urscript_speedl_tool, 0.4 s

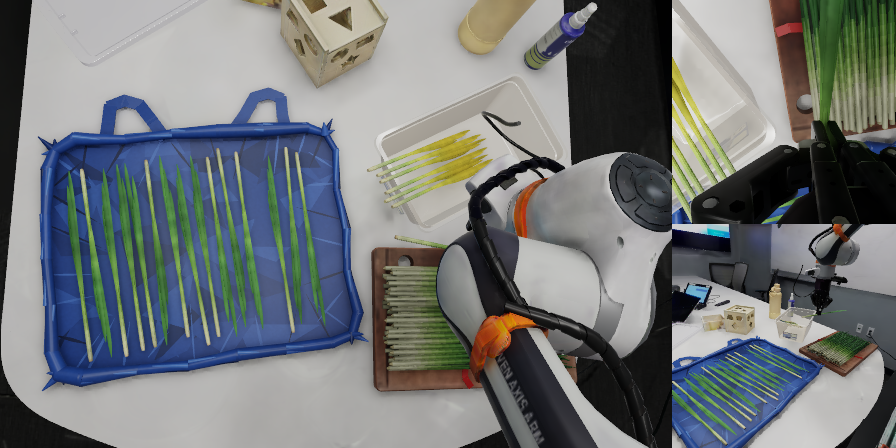R 298 647 81, 1 100 -2, -17 -2 -98, 6. Camera 853, 15 97 17, 99 -15 0

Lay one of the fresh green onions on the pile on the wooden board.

speedl(in_tool([0.042, 0.028, 0.224, 0.01, 0.00, -0.15]), a=5)
rq_move(254)
